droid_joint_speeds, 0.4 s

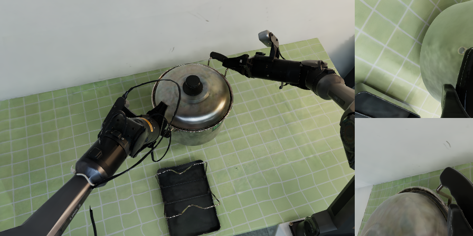R joints -10 108 -67 90 52 -65, 475 -213 181, 63 68 -38, 20 -61 -77, 21. L joints -41 93 -73 6 43 -84, 327 32 183, 40 -29 -87, 52 -70 48, 25. Camera 22 52 831, 44 -11 -89, -24 -97 0

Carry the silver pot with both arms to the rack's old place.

[-0.37, 0.03, 0.00, -0.12, 0.17, -0.03, 1.00, -0.15, 0.35, -0.46, -0.01, 0.11, 0.01, 1.00]
